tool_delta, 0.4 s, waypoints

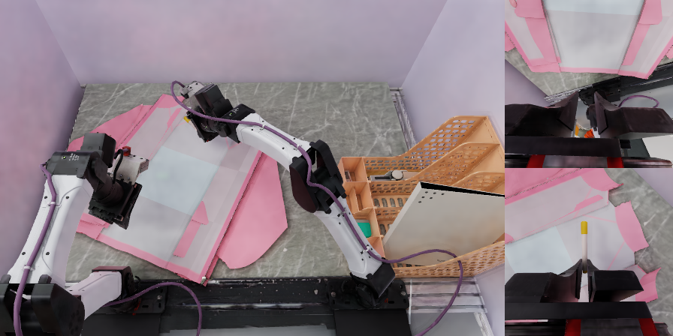R -138 844 635, -53 67 52, 71 2 70, 10. L -302 782 323, 6 99 14, 95 -1 -32, 34. Camera 937, 2 86 52, 100 -2 0

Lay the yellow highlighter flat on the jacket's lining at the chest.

R507490532498505502490 L500500500500500500499
